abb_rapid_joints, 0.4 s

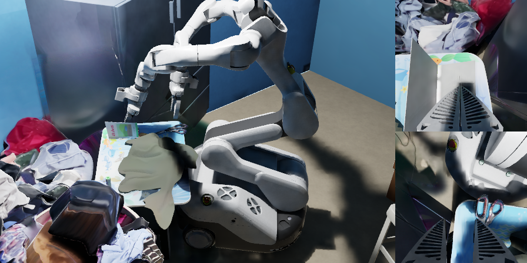R joints 22 -60 -98 -129 -42 35 68, 363 -122 60, 14 7 -99, -36 93 1, 62. L joints -37 8 124 -78 -160 -4 55, 594 0 27, 38 7 -92, 18 -98 0, 0. Base. Camera -24 1771 1263, 12 -82 -56, -99 -14 0
T_ROB_R: MoveAbsJ [22.4,-59.7,-98.0,-128.9,-42.4,35.2,67.6], vmax, fine, tool0;
T_ROB_R: g_MoveTo 62.5;
T_ROB_L: MoveAbsJ [-37.4,8.5,123.8,-77.8,-160.0,-3.9,54.7], vmax, fine, tool0;
T_ROB_L: g_MoveTo 0.0;
Set_base [0.0,0.0,0.0];

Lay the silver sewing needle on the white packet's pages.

T_ROB_R: MoveAbsJ [25.8,-59.4,-102.1,-129.1,-42.6,35.0,66.3], vmax, fine, tool0;
T_ROB_R: g_MoveTo 63.8;
T_ROB_L: MoveAbsJ [-37.2,8.3,123.8,-77.7,-159.9,-4.1,54.7], vmax, fine, tool0;
T_ROB_L: g_MoveTo 17.0;
